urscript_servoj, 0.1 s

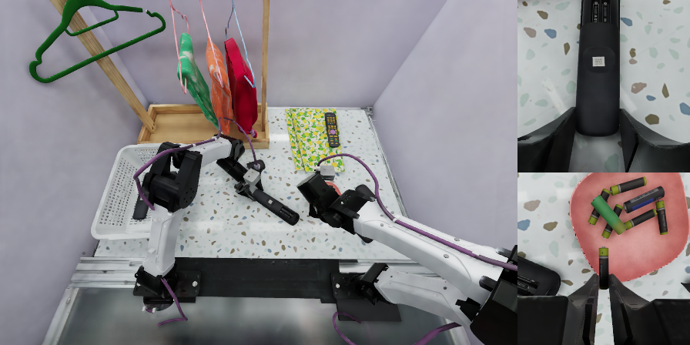R joints 41 79 46 -36 29 38, 236 -179 70, 53 -17 -83, -9 -99 14, 9. L joints -23 137 96 -71 62 112, 303 31 19, -51 -75 -43, -83 55 2, 46. Camera 29 26 703, 47 0 -88, 1 -100 0
servoj([0.7088, 1.3869, 0.7954, -0.6344, 0.5006, 0.6571]) # right
rq_move(227) # right
servoj([-0.3998, 2.3851, 1.6829, -1.2307, 1.0765, 1.9547]) # left
rq_move(117) # left

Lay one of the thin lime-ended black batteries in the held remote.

servoj([0.7214, 1.3677, 0.8269, -0.5575, 0.3384, 0.4158]) # right
rq_move(255) # right
rq_move(254) # left
